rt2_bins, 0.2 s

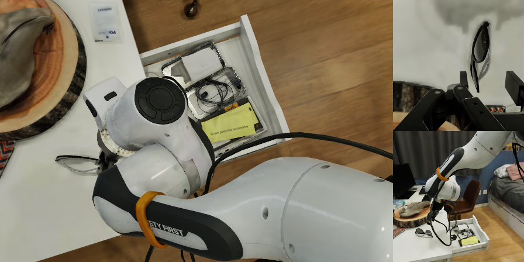R 565 425 111, 9 41 -91, -78 59 19, 48. Camera 426 294 1004, 9 -5 -99, -51 -86 0

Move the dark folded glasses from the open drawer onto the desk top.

0 128 128 128 127 129 128 115
